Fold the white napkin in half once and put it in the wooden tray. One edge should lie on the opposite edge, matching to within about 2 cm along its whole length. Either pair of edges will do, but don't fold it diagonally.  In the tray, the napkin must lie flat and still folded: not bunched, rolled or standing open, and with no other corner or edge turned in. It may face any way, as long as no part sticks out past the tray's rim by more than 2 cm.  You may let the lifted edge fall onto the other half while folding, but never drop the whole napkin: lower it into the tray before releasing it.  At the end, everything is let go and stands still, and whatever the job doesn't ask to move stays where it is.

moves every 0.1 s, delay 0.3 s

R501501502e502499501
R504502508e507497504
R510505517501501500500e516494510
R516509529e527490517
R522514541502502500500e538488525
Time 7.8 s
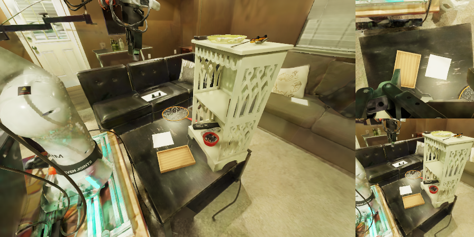C536 R453533398479598496455494589085e392459308

R527521553501503500500e550486535
R532528562501505500500e559487544
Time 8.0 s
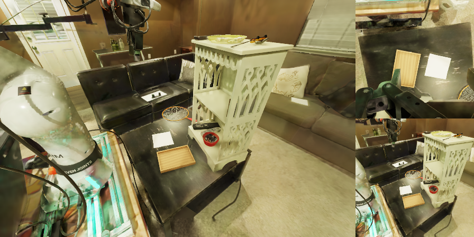C536 R455534400479598497455493589085e394458309

R535537571500505500500e567491554
R536548578500506500500e571496563
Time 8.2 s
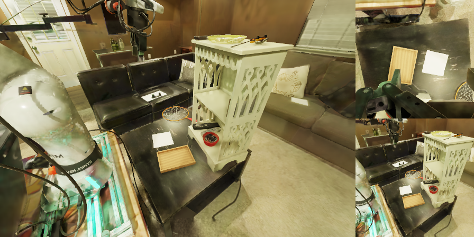C536 R457536406479598499456492589085e399457312

R536559584499506500500e573504572
R534571588499507500500e572514581
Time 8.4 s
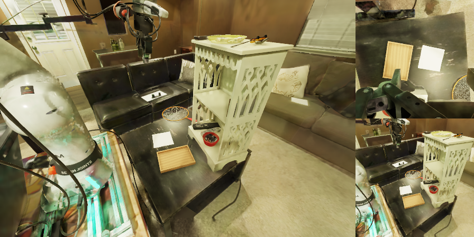C536 R462541415480598501458490590085e407455318

R531583590499508499500e569525587
R527595589499508498500e563536592
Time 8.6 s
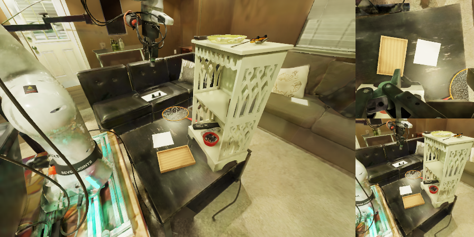C536 R466548427480598503460489591085e416455327

R521607586498508497500e556547594
R515579562498506497500e539539569
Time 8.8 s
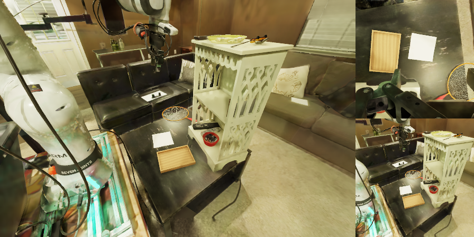C536 R471559439480598504463488592085e426457337

R511585558498506496500e532547569
R507593556499506495500e526555569
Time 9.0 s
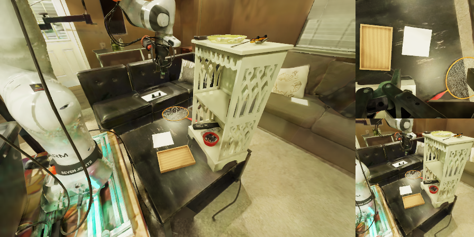C536 R473574451481598505466488593085e434462350

R502609557499507494500e521567573
R495626553499506494500e516579576
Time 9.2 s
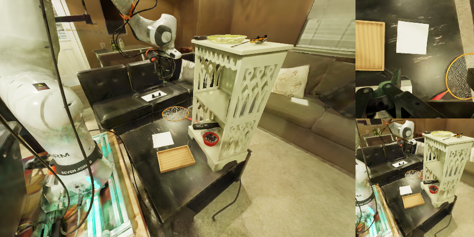C536 R474588459481598505468489594085e440468360

R497596538499505495500e510563557
R494599532499504494500e504567553
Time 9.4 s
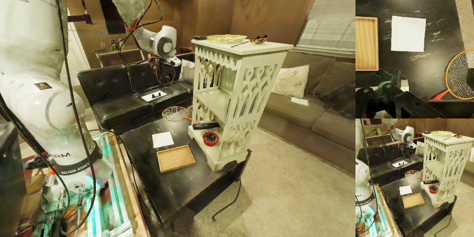C536 R474601467483598506471489595085e444475369

R493598526499504493500e499570547
R488605522500504492500e494576545
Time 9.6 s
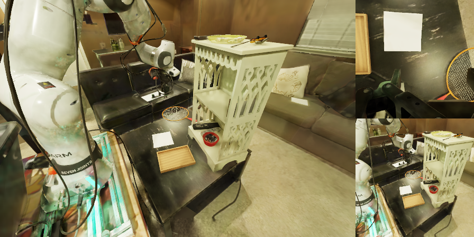C536 R471619473485599506473490596085e446485378

R482611515500503492500e490582542
R480610509500502492500e487582536
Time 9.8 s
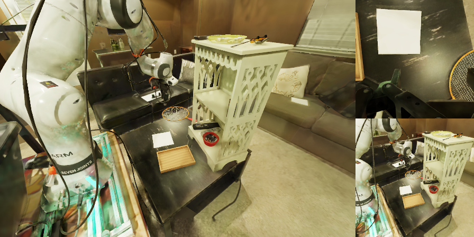C536 R470633476487599506474491596085e447494385

R481600504501501493500e485577529
R485586501501501493500e485568521
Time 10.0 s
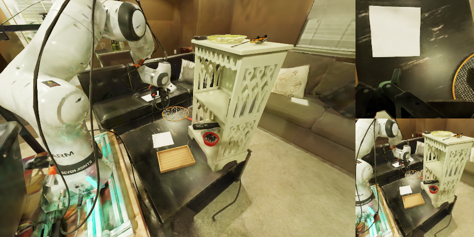C536 R466648477490599506476492597085e446505391

R489569500501501494500e486557515
R493551500501501495500e488544510
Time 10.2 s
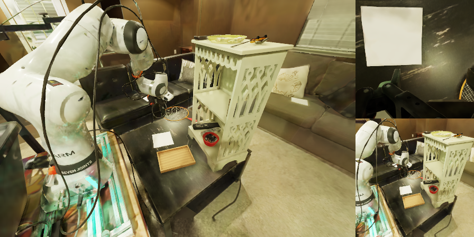C536 R462664477492600506476493597085e444516396

R498532502501501496500e491529506
R502516503501501496500e494516503
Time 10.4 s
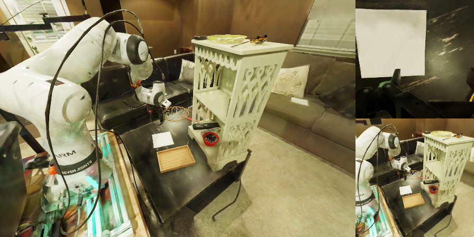C536 R459676476494600506476493597085e442525399

R504506504501501497500
R505501503
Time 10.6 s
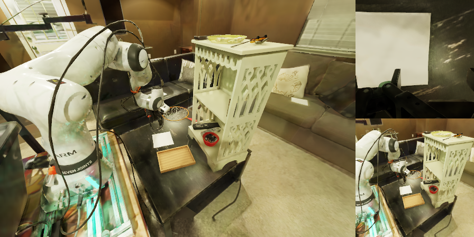C536 R457683475495600507476493597085e441530400

R504500501
R504501500
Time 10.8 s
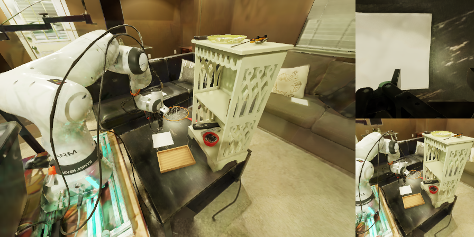C536 R457684476496600507476492597085e441532400

R503502499
R503502499
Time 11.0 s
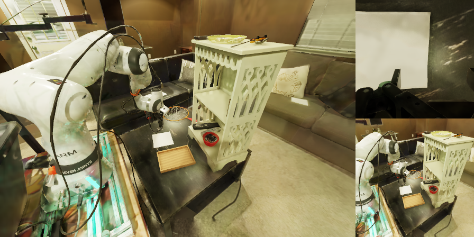C536 R457684476496600508476492597085e441532400

R501502499
hold
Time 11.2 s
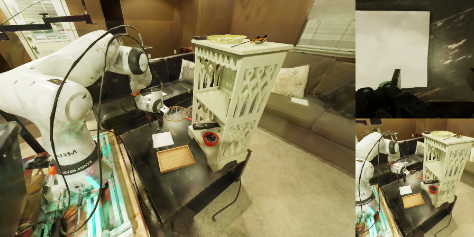C536 R458684476497600508476492597085e441532400

hold
hold
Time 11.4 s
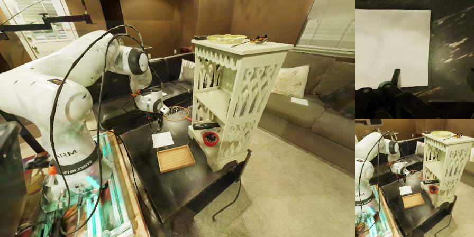C536 R458684476498600507476492597085e441532400

hold
hold
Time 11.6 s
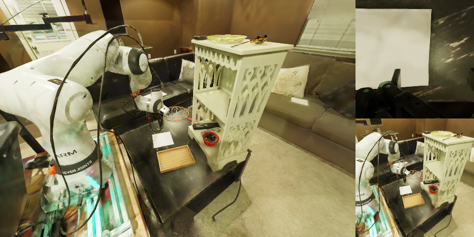C536 R458685476498600507476492597085e441532400

hold
R500509502499500500460
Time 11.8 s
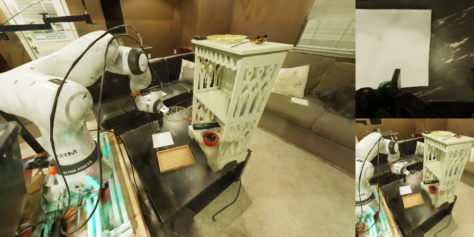C536 R458685476498600507476492597085e440532400

R499518504499500500460
R498527504498500500461
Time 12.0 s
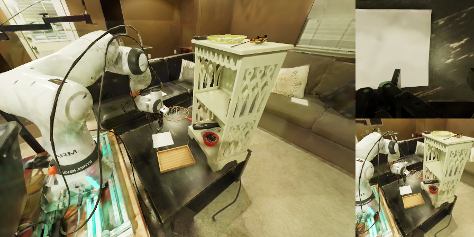C536 R458685476498600507476492597085e440532400

R497533504497500500471
R498536503497500500481
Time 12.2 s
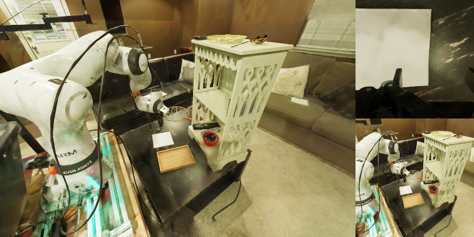C536 R458686477498600508476492597072e440534400

R498534504497500500491
R500526503
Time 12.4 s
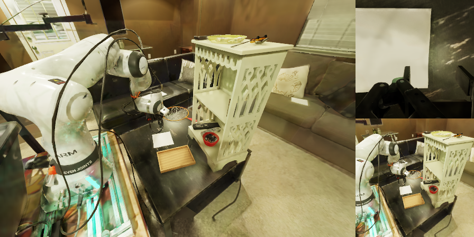C536 R458690477499600507476493597051e440538400

R500522503
R501518503
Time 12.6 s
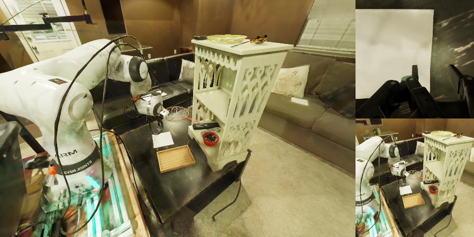C536 R457695477499600507476493597042e439543400

R501516502
R500514501
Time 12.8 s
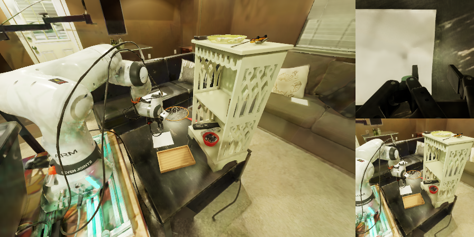C536 R457698477499600506476494597042e438547400

R500513500
R500511500
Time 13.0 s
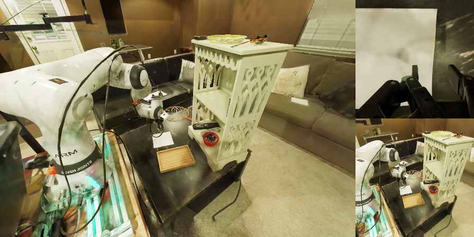C536 R457701478499600506476494597042e438550400

R500510499
R500509499
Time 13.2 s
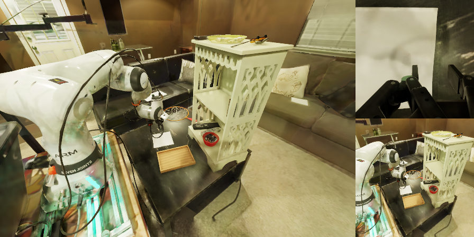C536 R457702478499600507476493597042e438552399

R500508499
R500507498497500500500
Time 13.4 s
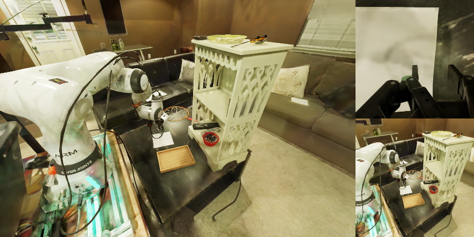C536 R457704478499600507476493597042e438554399

R500505498497500500460
R500503498497500501460
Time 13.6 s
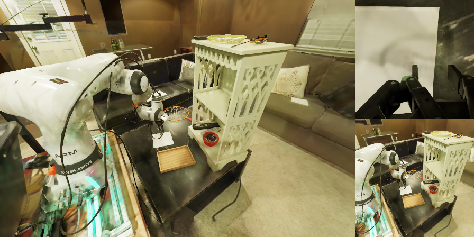C536 R457705478499600507476493597042e438555399

R500502498497500501461
R500501498497501501472
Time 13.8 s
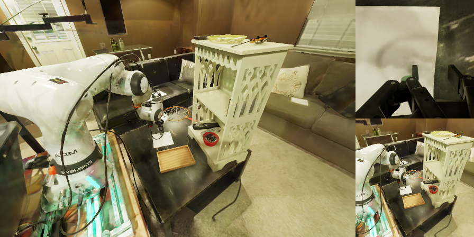C536 R457706478500600506476494597039e437556398

R500501497498501501482
R500501498498500501491
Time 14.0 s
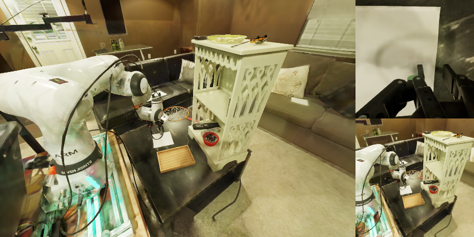C536 R457706479500600506476494597018e437557398

R500501498499500501491
R500501499499500500491
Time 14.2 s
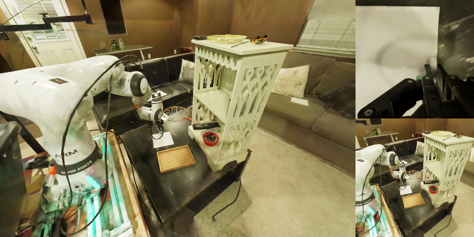C536 R457706478499600505476495597009e437557398

hold
hold
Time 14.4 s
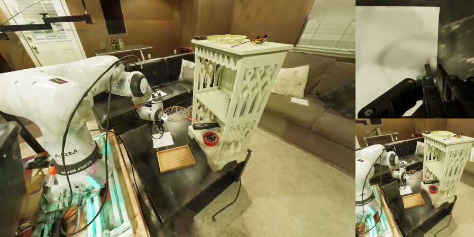C536 R457706478499600504476496597009e437557398

hold
hold
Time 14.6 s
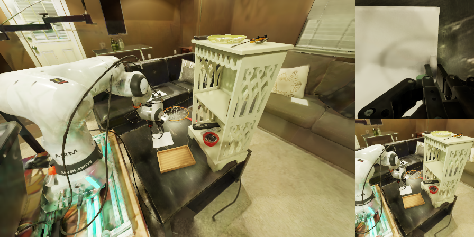C536 R457706478499600504476496597009e437557398

hold
hold
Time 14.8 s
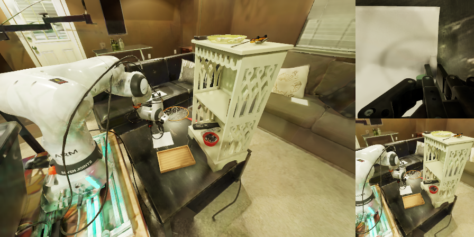C536 R457706478499600504476496597009e437557398

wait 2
R500491499
R500482498
R501465496
R501449493500499500491
R501434487500498501491
R501424481499497501491
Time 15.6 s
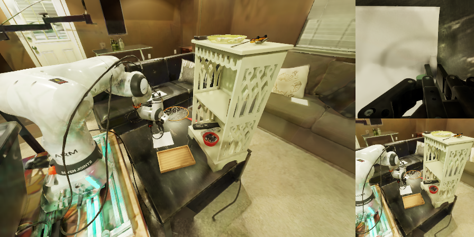C536 R458705479499600504476496597009e437556399

R502421472499497501491
R504420465498496501491
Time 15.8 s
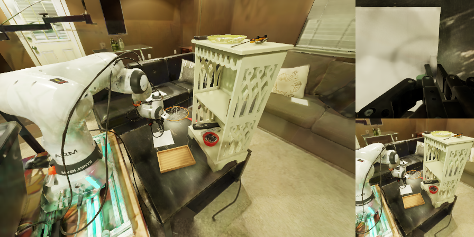C536 R459699480500600505476495597009e438550400

R506423456498496501491
R508426451499495501491
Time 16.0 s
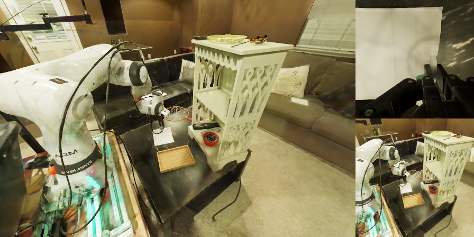C536 R460689479500600504476496597009e439540400

R511432445499496501491
R513437440499496501491
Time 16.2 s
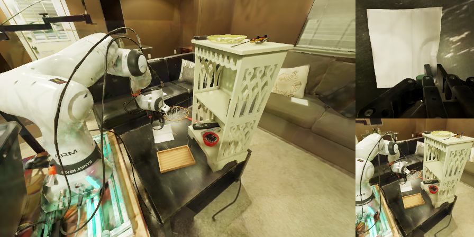C536 R462680477500600503476497597009e440529400

R514447440500496501491
R513455442500496501491
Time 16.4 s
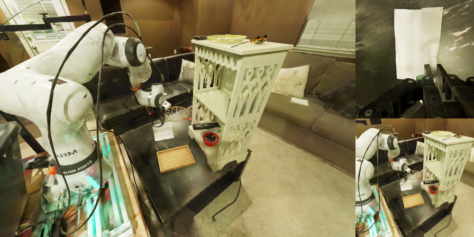C536 R464671471501600502475498597009e441519398

R510463448501496501491
R511469450501496501491
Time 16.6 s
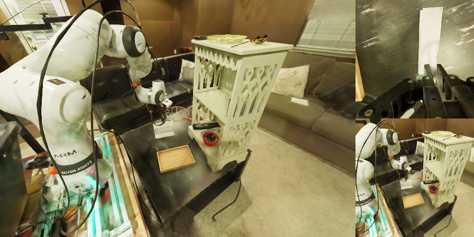C536 R468665464501600501476499597009e443511395

R512473451501496501491
R512476455501496501491
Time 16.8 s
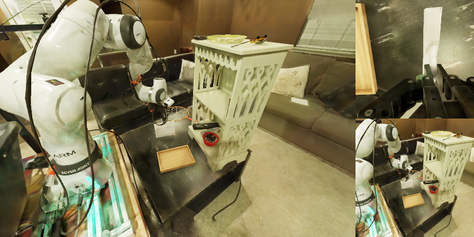C536 R471661457500600500476500597009e445505392

R514479454502496501491
R515481454502495500491
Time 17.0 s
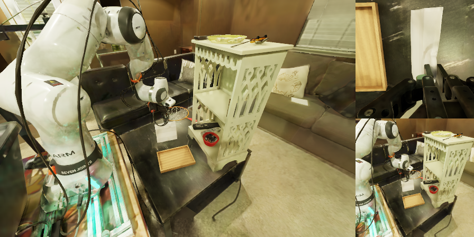C536 R473658451500600499476501597009e447501389

R514483456502495500491
R514486455502495500491
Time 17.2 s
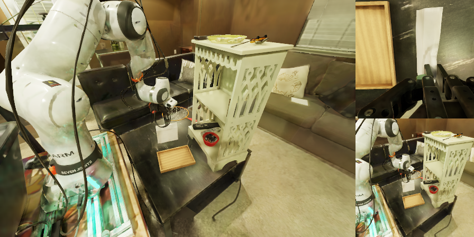C536 R476657445500600498476502597009e449498387

R514489455502496500491
R510490464503496500491
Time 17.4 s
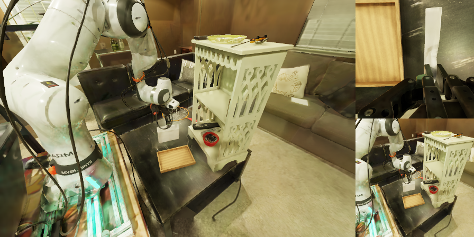C536 R480656439500600498476502597009e451496385

R508494464503496500491
R507498465503496500491
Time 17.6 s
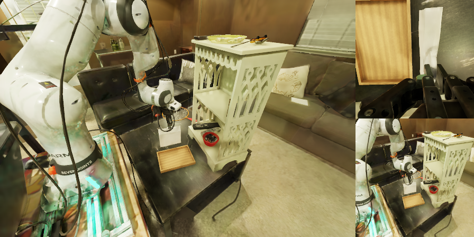C536 R483656433500600497476503597009e453495383

R505507467503496500491
R504514470503496500491
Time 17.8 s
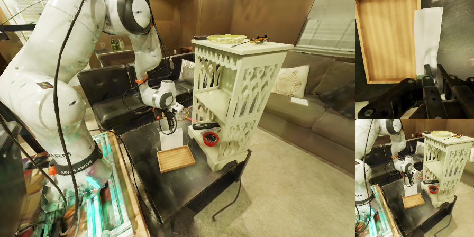C536 R485657428500600497476503597009e455495381

R504521473503496500491
R504527475503495500491
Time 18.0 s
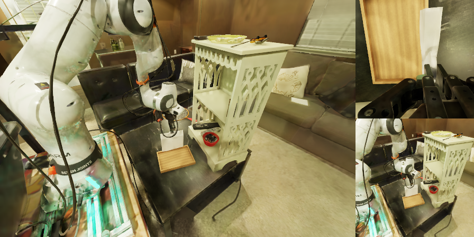C536 R486658422500600497476503597009e457495380

R504529475503495500491
R506530474503496500491
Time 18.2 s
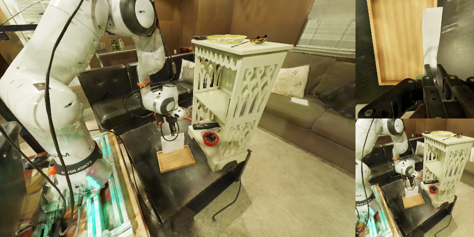C536 R487661418499600497476503597009e459497379

R507531476503496499491
R508530478503496499491
